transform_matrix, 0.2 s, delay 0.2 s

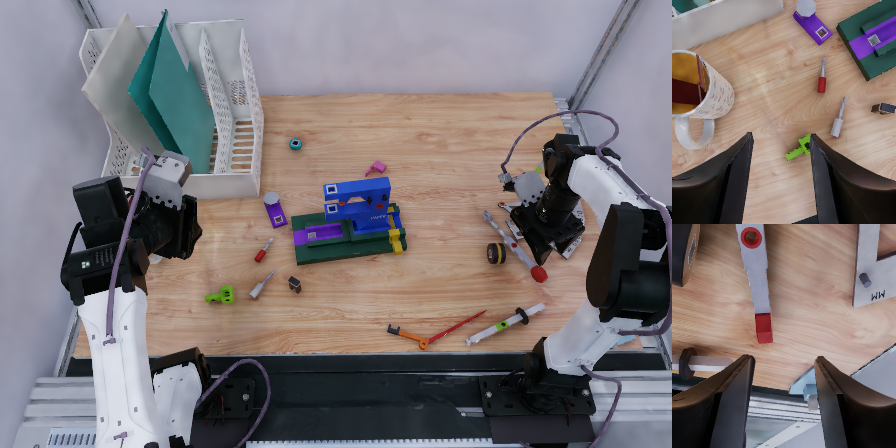R 258 -368 75, 2 -6 -100, 46 -89 6, 43. L 229 302 238, 78 -26 -57, -34 -94 -4, 37. Camera -200 51 920, 53 0 -85, -1 -100 -1
right matrix: 0.887 0.461 0.020 0.258 0.461 -0.885 -0.057 -0.368 -0.008 0.059 -0.998 0.075; gripper: 0.043
left matrix: 0.527 -0.337 0.780 0.229 -0.223 -0.941 -0.256 0.302 0.820 -0.039 -0.571 0.238; gripper: 0.037

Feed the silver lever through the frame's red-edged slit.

right matrix: 0.875 0.483 -0.032 0.244 0.482 -0.875 -0.040 -0.362 -0.048 0.020 -0.999 0.064
left matrix: 0.527 -0.337 0.781 0.229 -0.222 -0.941 -0.256 0.302 0.821 -0.039 -0.570 0.239; gripper: 0.036
